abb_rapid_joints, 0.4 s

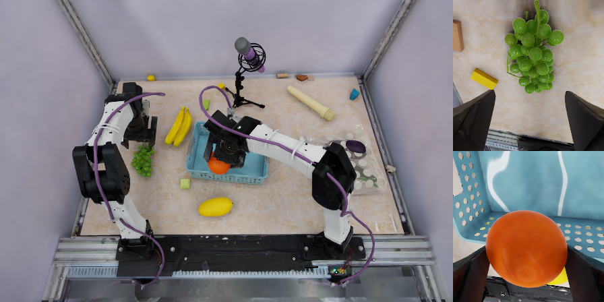R joints 53 111 96 -52 8 63, 268 60 126, 32 24 -92, -16 -94 -30, 77. L joints 3 103 86 -61 -9 3, 344 356 111, 16 17 -97, 3 -99 -17, 77. Camera -159 13 964, 48 3 -87, 0 -100 -3
T_ROB_R: MoveAbsJ [52.7,111.3,96.4,-51.9,8.0,62.9], vmax, fine, tool0;
T_ROB_R: g_MoveTo 77.1;
T_ROB_L: MoveAbsJ [3.0,103.3,85.8,-61.4,-9.0,3.3], vmax, fine, tool0;
T_ROB_L: g_MoveTo 77.2;

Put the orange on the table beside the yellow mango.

T_ROB_R: MoveAbsJ [52.8,80.2,63.7,-44.5,3.3,69.5], vmax, fine, tool0;
T_ROB_R: g_MoveTo 36.7;
T_ROB_L: MoveAbsJ [-0.7,88.8,70.6,-46.1,-2.2,27.3], vmax, fine, tool0;
T_ROB_L: g_MoveTo 62.8;
